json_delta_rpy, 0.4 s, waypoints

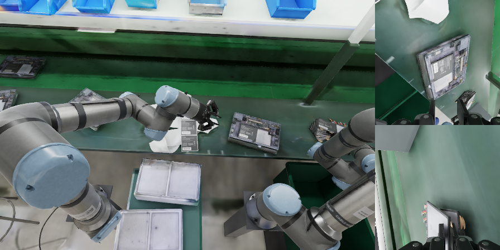R 363 -871 51, 74 -34 -58, -52 24 -82, 10. L 322 -161 220, 19 -69 -70, 80 -31 52, 30. Camera -193 -28 975, 54 0 -84, 4 -100 3

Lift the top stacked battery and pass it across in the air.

{"right": {"position": {"x": 24.8, "y": -7.9, "z": 76.4}, "rotation": {"roll": 0.0, "pitch": -0.1, "yaw": -0.2}, "grip": 0.00}, "left": {"position": {"x": -0.1, "y": -0.7, "z": -0.3}, "rotation": {"roll": 0.3, "pitch": 0.0, "yaw": -0.2}, "grip": 0.35}}
